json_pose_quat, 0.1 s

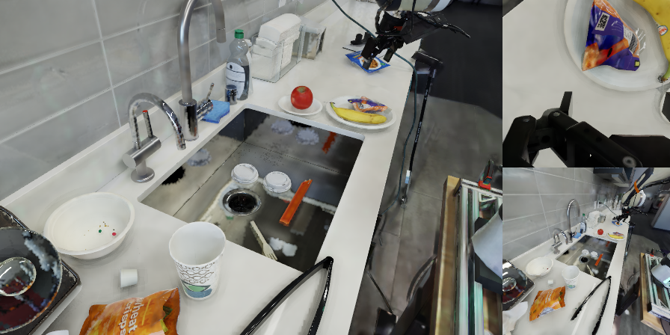R 396 -486 335, 14 -21 -97, 50 86 -12, 89. Camera 272 604 695, 35 -71 -61, -88 -48 6
{"arm": {"position": [0.396, -0.486, 0.335], "rotation": [0.095, 0.251, 0.959, -0.086], "gripper": 0.089}}

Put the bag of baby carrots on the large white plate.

{"done": true}
